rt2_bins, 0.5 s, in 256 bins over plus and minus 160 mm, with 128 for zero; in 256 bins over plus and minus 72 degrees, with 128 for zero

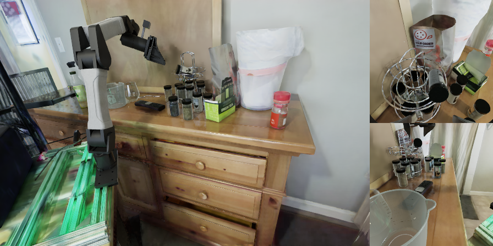R 318 293 233, 89 -20 -42, -21 -98 3, 64. Camera 138 -588 360, 25 85 -46, 94 -33 -9

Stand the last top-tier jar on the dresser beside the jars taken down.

0 138 121 121 124 120 131 33
